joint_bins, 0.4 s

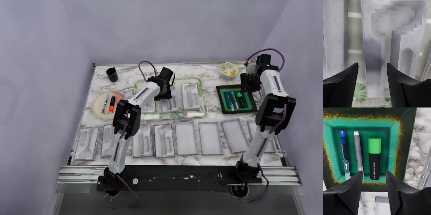R joints -16 119 103 -52 -7 -16, 446 -423 98, 40 1 -92, 2 -100 0, 39. L joints -30 131 112 -45 -11 -32, 460 52 51, 46 -5 -89, 5 -100 8, 49. Camera -151 58 962, 51 1 -86, -4 -100 -3

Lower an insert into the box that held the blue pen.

128 128 128 128 128 128 120 128 127 120 137 129 128 150
